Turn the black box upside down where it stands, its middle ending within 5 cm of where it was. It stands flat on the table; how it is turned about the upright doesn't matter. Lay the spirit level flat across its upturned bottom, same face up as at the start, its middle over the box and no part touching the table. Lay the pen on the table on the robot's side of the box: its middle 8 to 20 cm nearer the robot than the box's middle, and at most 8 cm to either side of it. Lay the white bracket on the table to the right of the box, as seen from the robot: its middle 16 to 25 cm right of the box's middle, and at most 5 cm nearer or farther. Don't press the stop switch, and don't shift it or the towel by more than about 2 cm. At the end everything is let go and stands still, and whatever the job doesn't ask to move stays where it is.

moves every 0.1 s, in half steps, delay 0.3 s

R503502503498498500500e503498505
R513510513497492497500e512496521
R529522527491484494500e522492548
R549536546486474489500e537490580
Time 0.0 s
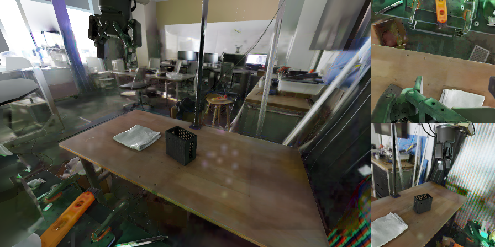C526 R449512364486597482404491528088e405434269

R567552568479464485500e551492614
R580568590473456484500e562498647
R589584608469448483500e568508675
R591602623465442482500e570524694
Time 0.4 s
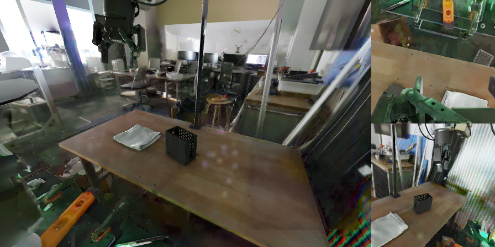C526 R452515366490597478402495521088e407434274

R590616631463438483500e567544705
R585630636460434485500e562564708
R578640638460432485500e551584704
R571646633460432487500e539600695
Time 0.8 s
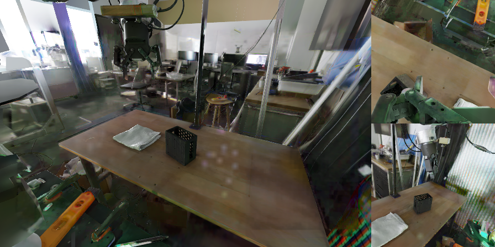C526 R464529378507593464400505495088e415435294

R562648625462436487500e530610679
R554642615463440490500e520616660
R545630602467446491500e511614636
R536612588471452493500e504606612
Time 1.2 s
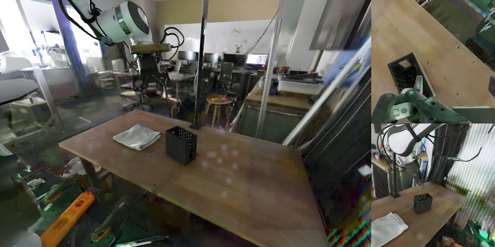C526 R473551394528584453409508460088e422444321

R529586572477462493500e500588584
R525552555485474495500e498564557
R522520540493484496500e497538532
R520498529497490497500
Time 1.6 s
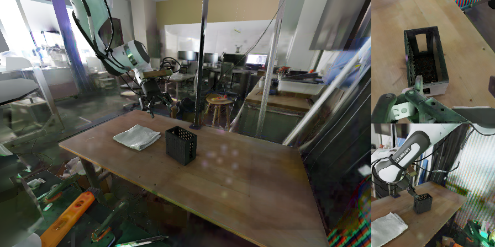C526 R477572406544574449423502436088e424458340

R518486522498494498500
R515484518
R511486513
R510488510
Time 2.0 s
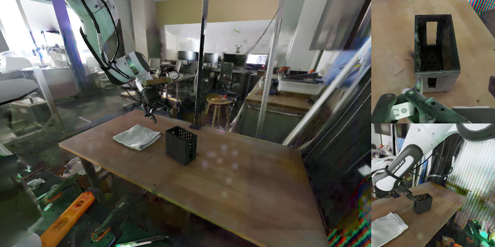C526 R478579410548571449428499430088e424465345

R508492508
R505494505
R504498501
hold
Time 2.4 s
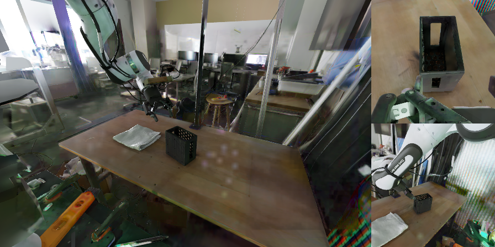C526 R479577412549571450429499429088e424465345

hold
hold
hold
hold
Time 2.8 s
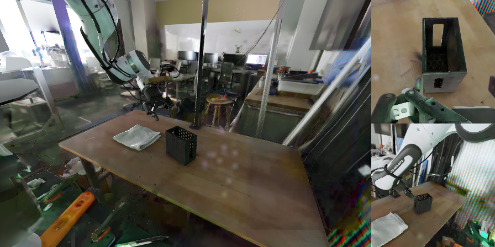C526 R480577412550571450430499429088e424466346

hold
R516516491502498500500e509500498
R546546476502494500500e523504499
R559562466502492500500e531506497
R546558469502494502500e528504496
R526540477
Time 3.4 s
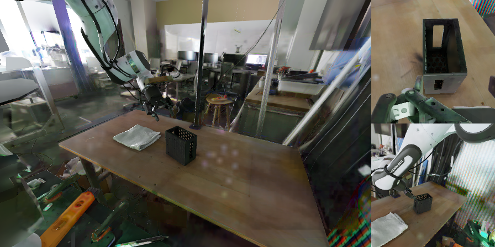C526 R481577412551570450430499429088e424466346

R505520489
R492508498505498503500
R490504500505498503500
R490504500505498503500
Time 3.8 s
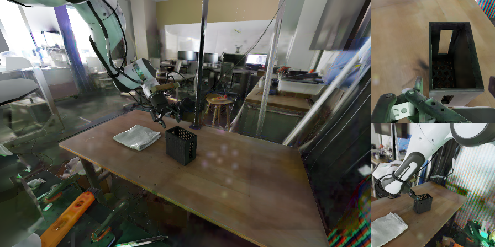C526 R488584408552569449431499428088e428468347

R491502496
R493500492
R495496493
R497494493
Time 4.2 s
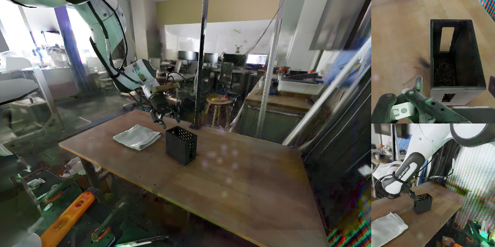C526 R488585409552570451432499427088e428468347

R499496496
hold
hold
hold
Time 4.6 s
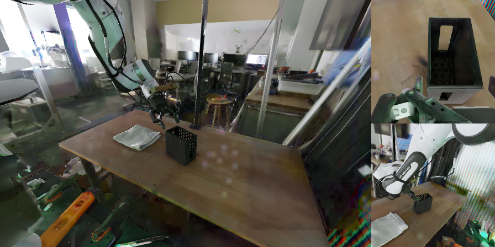C526 R487585408552570451432499427088e428467346

hold
hold
hold
hold
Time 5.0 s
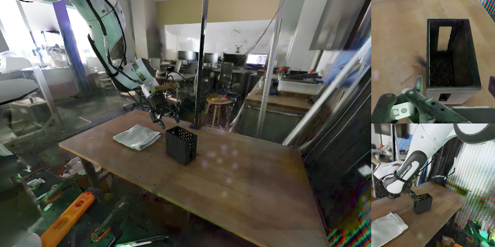C526 R487585407551571451432499427088e428466345

R507514497
R510526494
R514538491
R517546489
R519550490
R517548489
